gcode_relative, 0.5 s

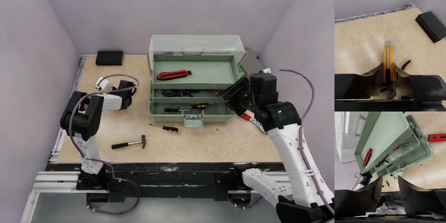R 270 -213 273, 74 18 -65, -40 -67 -63, 46. L 433 319 26, 52 73 -45, 85 -49 19, 31. Camera -109 12 864, 48 0 -88, 0 -100 0

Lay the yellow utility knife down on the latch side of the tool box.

T1 G91 G1 X0.0 Y0.0 Z0.0 A0.0 B0.0 C0.0 S46.3
T2 G91 G1 X-1.8 Y-36.3 Z21.7 A0.5 B0.2 C-8.0 S0.0
